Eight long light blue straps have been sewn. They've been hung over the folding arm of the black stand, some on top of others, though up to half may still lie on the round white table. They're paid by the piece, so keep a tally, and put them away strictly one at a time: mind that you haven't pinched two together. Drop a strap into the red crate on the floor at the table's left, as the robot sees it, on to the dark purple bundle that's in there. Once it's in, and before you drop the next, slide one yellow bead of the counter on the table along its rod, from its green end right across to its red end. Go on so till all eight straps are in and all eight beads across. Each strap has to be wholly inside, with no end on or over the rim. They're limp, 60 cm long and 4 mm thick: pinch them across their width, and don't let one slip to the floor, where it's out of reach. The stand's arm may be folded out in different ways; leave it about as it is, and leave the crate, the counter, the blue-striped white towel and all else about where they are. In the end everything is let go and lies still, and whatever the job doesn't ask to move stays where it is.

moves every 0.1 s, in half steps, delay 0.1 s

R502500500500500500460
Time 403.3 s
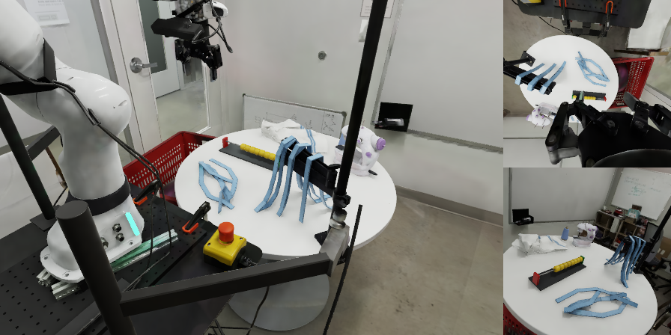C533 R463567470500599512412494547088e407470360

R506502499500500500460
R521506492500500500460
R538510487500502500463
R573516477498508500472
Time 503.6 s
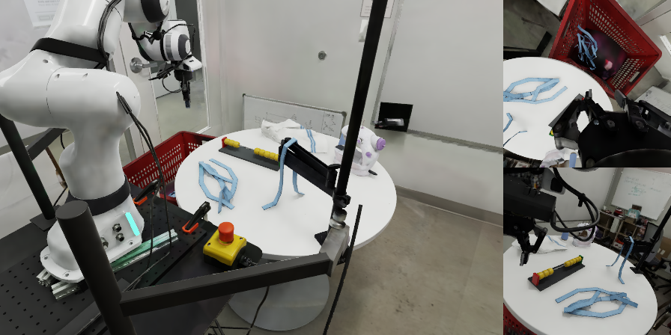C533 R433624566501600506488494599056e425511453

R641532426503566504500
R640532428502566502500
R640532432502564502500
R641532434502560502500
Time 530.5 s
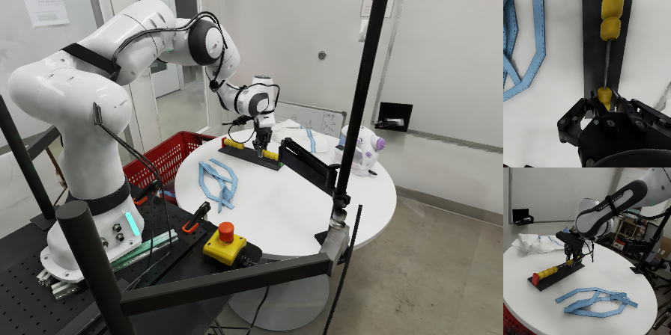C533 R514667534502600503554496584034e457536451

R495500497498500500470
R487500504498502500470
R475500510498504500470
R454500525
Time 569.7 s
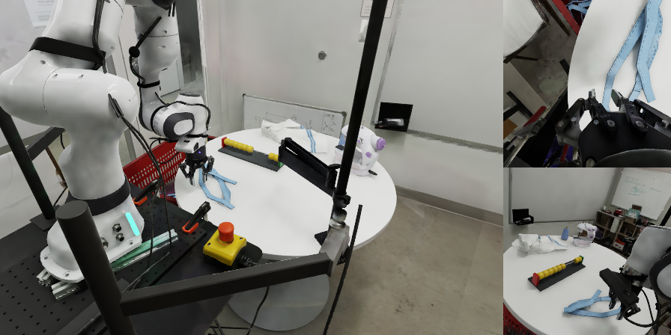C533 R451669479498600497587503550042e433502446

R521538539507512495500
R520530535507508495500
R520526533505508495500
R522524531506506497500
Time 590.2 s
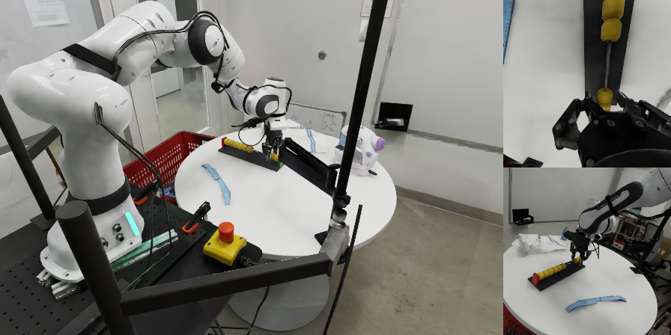C533 R523668526500600501556500583056e458537451

R502498502500500500460
R502498502500500500460
R502498502500500500460
R502500500500500500467
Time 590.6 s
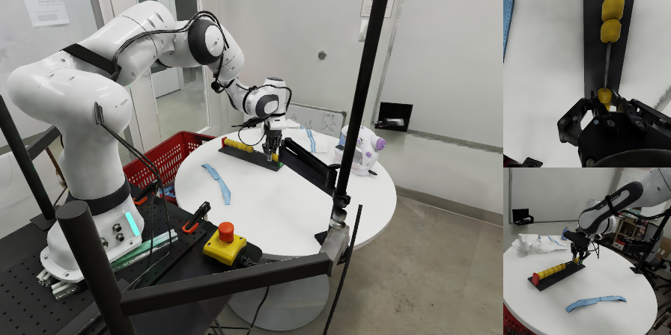C533 R523668526500600501556500583032e458537451

R502500498498500500470
R491500506498500500470
R482500511498502500470
R460500525
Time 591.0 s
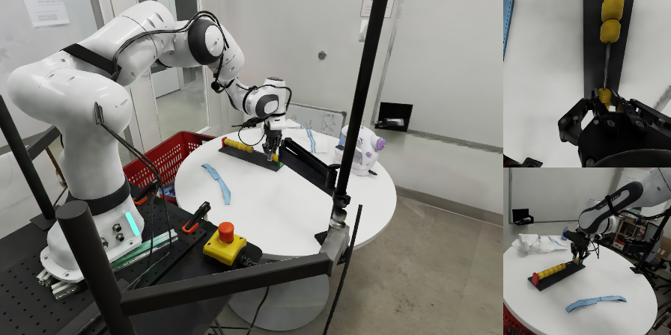C533 R523668526500600501556499583030e458537451

R442500539
R427500547
R422500552
R429500547
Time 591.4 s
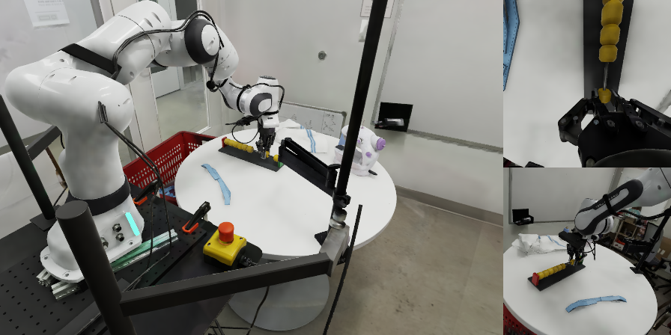C533 R515668532500600501556500583030e454537453

R438500541
R458500528
R471500519
R486500511
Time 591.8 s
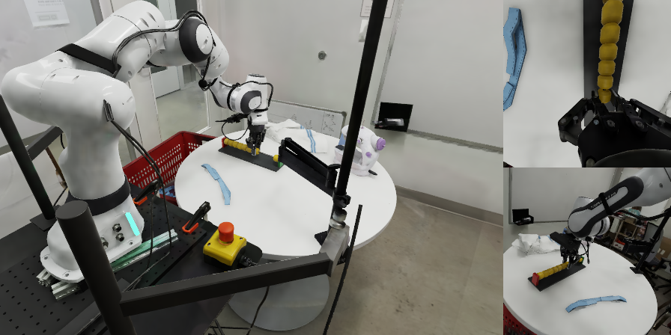C533 R506668537500600501556499583031e450538455

R495500505
hold
hold
R498498502498502500514
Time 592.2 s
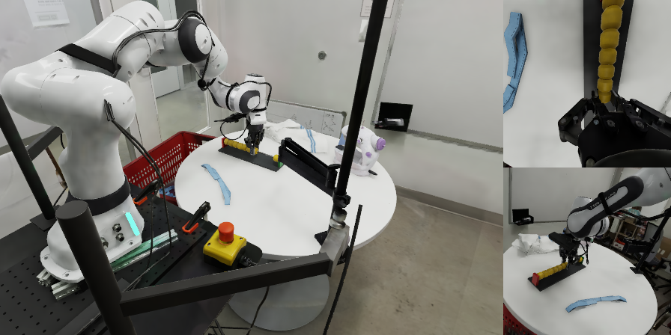C533 R505668538500600501556499583031e449538456

R498494502498502500514
R498478502498502500514
R498460502498504500513
R495428497498508500500
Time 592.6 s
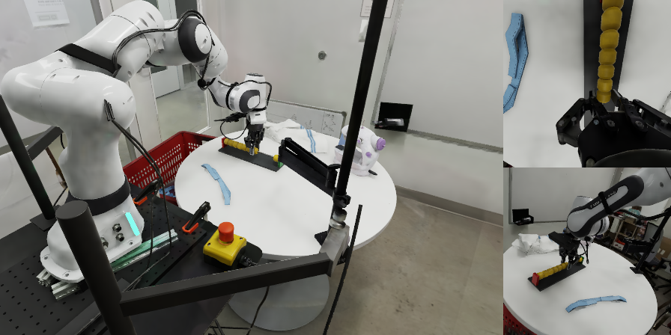C533 R505667539500600501556499583042e449536455

R490402488498514500500
R463396452498518500500
R436400416498522500500
R410430380498526500500
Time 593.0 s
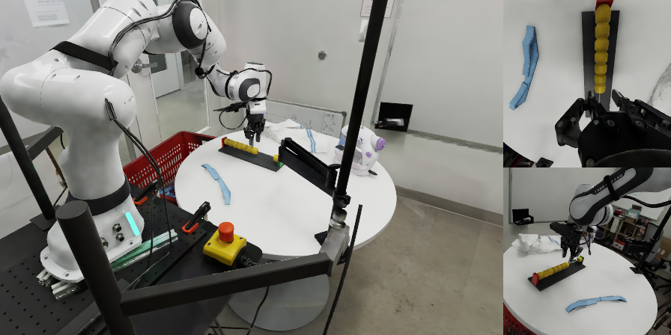C533 R504655537500600501559499581044e446527454

R394458360500528500500
R388480347500528498500
R387488343502528498500
R391490347502530498500
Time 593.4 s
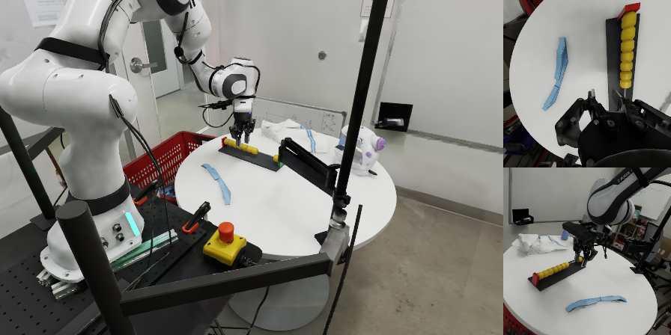C533 R492649523498600499567501574044e439510450

R395490352504530497500
R411522374503530495500
R425556396503528495500
R453584439503528495500
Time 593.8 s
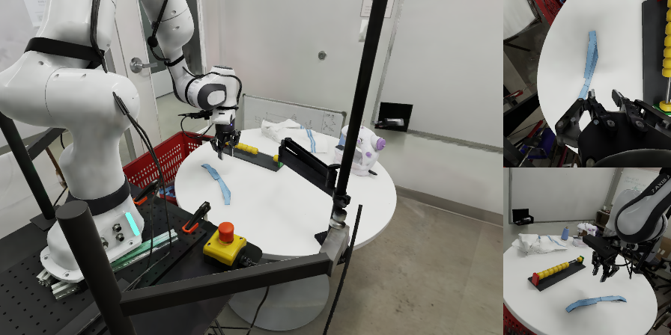C533 R476651500498600498577503564044e432498443

R479602475505526495500
R501598506505526495500
R512592520506526497500
R518574531506524497500
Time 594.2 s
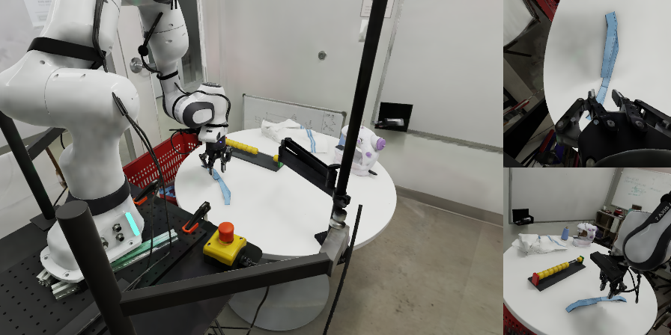C533 R468664488499600497584502554044e432502447

R517560540508522497500
R516544542508516497500
R511534541508512499500
R511528537506510499500
